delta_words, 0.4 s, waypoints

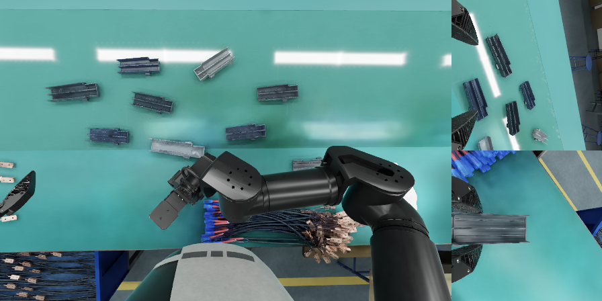R -127 672 -164, -35 87 -35, -71 0 70, 46. L -471 501 -48, 29 60 75, 93 2 -38, 92. Camera 725, 2 100 -5, 100 -2 0

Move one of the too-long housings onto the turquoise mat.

R right 1 down 13 near 2 tipaway 0 close 45
